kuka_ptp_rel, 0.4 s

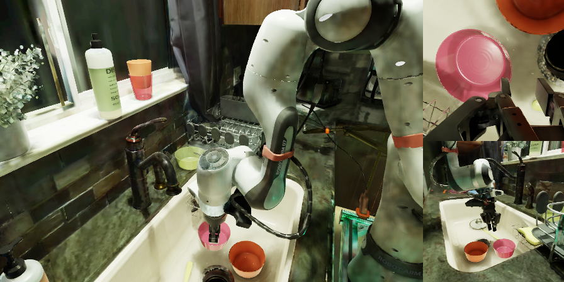R joints 9 24 -7 -144 -55 168 33, 440 25 -101, 10 -22 -97, -39 89 -24, 33. Camera 180 533 521, 42 -79 -45, -88 -47 0

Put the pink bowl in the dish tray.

PTP_REL {A1 0.62, A2 0.52, A3 -0.62, A4 0.27, A5 -0.59, A6 0.19, A7 0.70}
GRIP(32.4)
